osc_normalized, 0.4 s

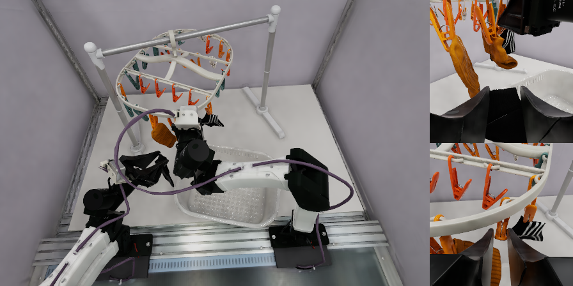R 289 29 335, 99 -11 7, -11 -99 1, 13. L 203 146 265, 61 -71 37, -76 -65 1, 38. Camera -174 -26 881, 56 -1 -83, -5 -100 -3

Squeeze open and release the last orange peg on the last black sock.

[0.025, -0.066, -0.007, 0.014, 0.080, -0.145, 0.42, 0.000, 0.000, 0.000, 0.000, 0.000, 0.000, 1.00]
